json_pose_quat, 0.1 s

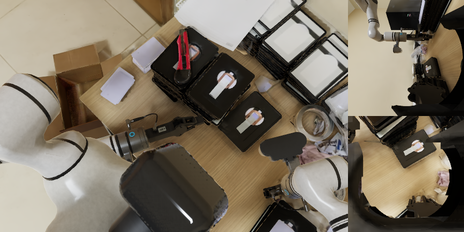R 308 -132 35, 2 3 -100, 87 -49 0, 32. L 276 119 124, 90 -43 -1, -1 -1 -100, 0. Camera 40 -37 1011, 21 22 -95, 73 -69 0
{"right": {"position": [0.308, -0.132, 0.035], "rotation": [0.008, -0.864, -0.504, -0.017], "gripper": 0.032}, "left": {"position": [0.276, 0.119, 0.124], "rotation": [0.375, -0.383, 0.597, -0.597], "gripper": 0.000}}

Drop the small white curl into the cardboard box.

{"right": {"position": [0.308, -0.132, 0.029], "rotation": [0.007, -0.864, -0.504, -0.016], "gripper": 0.033}}
